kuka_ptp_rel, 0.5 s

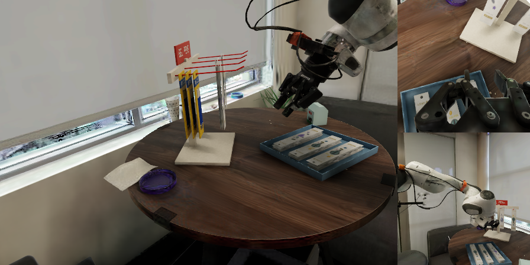R joints 2 2 -14 -119 50 132 78, 641 -20 135, 44 49 -75, 83 -54 14, 47. Camera 302 626 386, 67 -63 -39, -71 -70 -9

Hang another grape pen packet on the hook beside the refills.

PTP_REL {A1 1.10, A2 5.94, A3 -0.49, A4 7.11, A5 -22.93, A6 -7.33, A7 8.60}
GRIP(46.9)
